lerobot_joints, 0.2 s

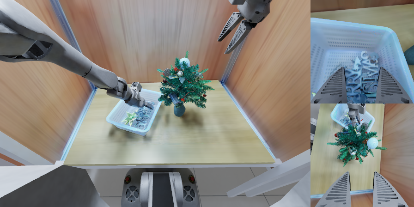R joints 88 -43 -155 -96 49 -11 62, 434 -266 480, 30 14 -94, 94 14 32, 67. L joints -31 26 152 -89 -137 0 7, 477 97 54, 43 -31 -85, -34 -93 16, 99. Base. Head 0 45. Camera -115 27 679, 71 0 -71, 0 -100 -1
{"right_j1.pos": 87.9, "right_j2.pos": -43.5, "right_j3.pos": -155.1, "right_j4.pos": -95.6, "right_j5.pos": 48.8, "right_j6.pos": -10.7, "right_j7.pos": 61.9, "right_grip.pos": 56, "left_j1.pos": -31.1, "left_j2.pos": 25.5, "left_j3.pos": 151.7, "left_j4.pos": -89.2, "left_j5.pos": -137.3, "left_j6.pos": -0.2, "left_j7.pos": 7.3, "left_grip.pos": 82, "forward.pos": 0.0, "left.pos": 0.0, "turn_left.pos": 0.0, "pan.pos": -0.1, "tilt.pos": 44.8}

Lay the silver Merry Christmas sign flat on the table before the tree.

{"right_j1.pos": 87.9, "right_j2.pos": -43.5, "right_j3.pos": -155.1, "right_j4.pos": -95.6, "right_j5.pos": 48.8, "right_j6.pos": -10.7, "right_j7.pos": 61.9, "right_grip.pos": 57, "left_j1.pos": -32.3, "left_j2.pos": 31.1, "left_j3.pos": 154.0, "left_j4.pos": -94.3, "left_j5.pos": -132.4, "left_j6.pos": -7.1, "left_j7.pos": 3.8, "left_grip.pos": 67, "forward.pos": -0.2, "left.pos": 0.1, "turn_left.pos": 0.0, "pan.pos": 0.0, "tilt.pos": 44.7}
